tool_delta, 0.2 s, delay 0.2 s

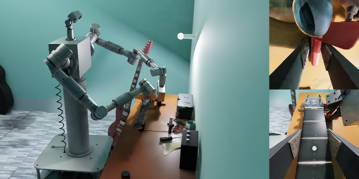R 86 754 1837, 12 69 71, 99 -1 -16, 46. L 184 824 1952, -5 96 29, 2 -29 96, 22. Camera 841, 0 34 94, 100 0 0

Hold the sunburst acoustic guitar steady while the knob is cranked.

R497502499500498501492 L496513506528507498509
